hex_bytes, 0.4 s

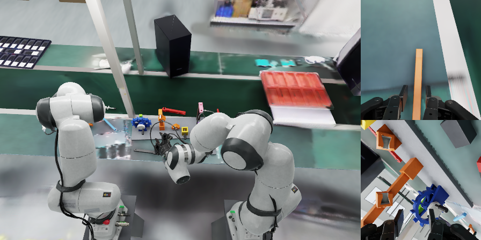R -101 1055 537, -39 39 83, -59 58 -55, 43. L -638 1161 692, -50 86 9, 17 0 99, 32. Camera 1185, 2 85 53, 100 -2 0

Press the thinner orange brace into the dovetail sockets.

8008008008008008008437FE8008008118047F0FFF
